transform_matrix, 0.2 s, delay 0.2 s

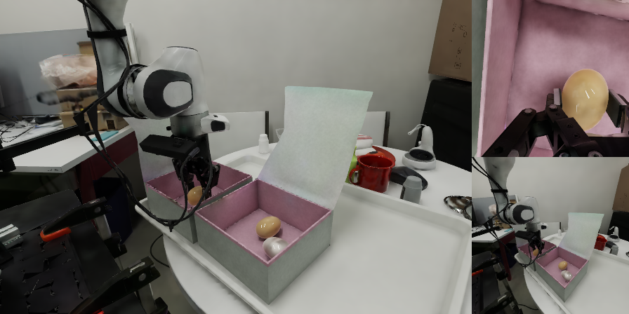R 428 120 53, -3 -1 -100, -27 96 0, 44. Camera 142 -382 390, 59 71 -39, 75 -66 -6
matrix: -0.964 -0.266 -0.026 0.428 -0.266 0.964 -0.006 0.120 0.026 0.001 -1.000 0.053; gripper: 0.044

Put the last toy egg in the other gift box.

matrix: -0.969 -0.249 -0.001 0.439 -0.249 0.969 0.002 0.128 0.000 0.003 -1.000 0.032; gripper: 0.005
